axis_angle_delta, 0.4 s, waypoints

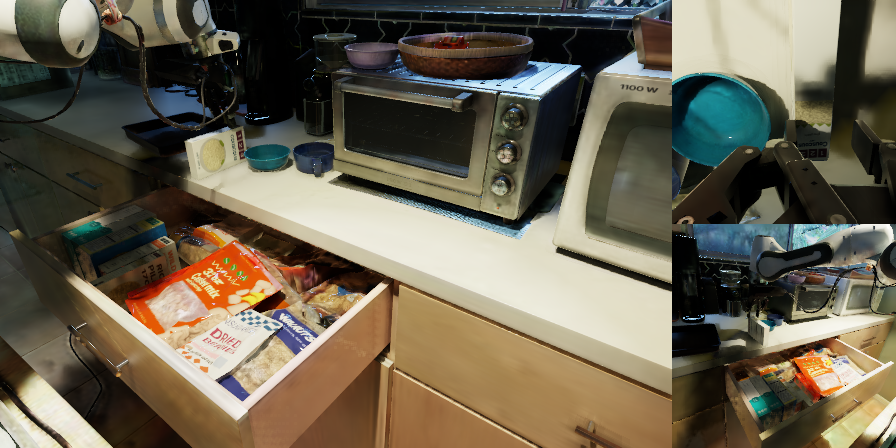R 741 296 361, 20 0 -98, 5 100 1, 45. Camera 31 -589 673, 69 53 -49, 60 -80 -3

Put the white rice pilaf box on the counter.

position: -18.4 -2.1 0.1; rotation: -0.02 1.00 -0.03 5.3; gripper: 4.6
